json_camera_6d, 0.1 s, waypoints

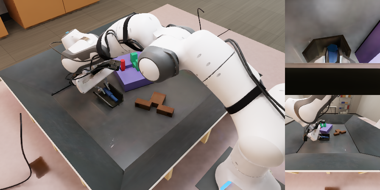R -178 -25 1100, 42 75 52, 72 -62 31, 22. Camera 803, 0 -70 -72
{"arm": {"position": [-0.178, -0.025, 1.100], "rotation": [-0.551, -0.244, 0.798, 0.722, -0.618, 0.310], "gripper": 0.022}}

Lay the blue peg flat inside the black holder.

{"arm": {"position": [-0.178, -0.024, 1.100], "rotation": [-0.552, -0.240, 0.798, 0.722, -0.616, 0.314], "gripper": 0.035}}
